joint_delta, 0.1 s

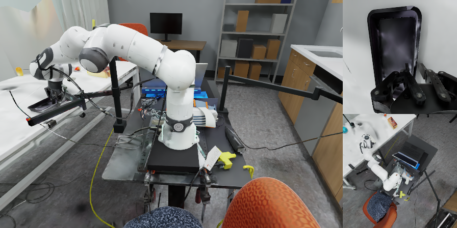R joints -94 67 -32 -64 46 136 -122, 757 -331 25, 27 -6 -96, -94 22 -27, 32. Camera 2 737 563, 4 -87 -48, -100 -5 1

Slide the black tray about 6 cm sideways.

R500500500500500500502497
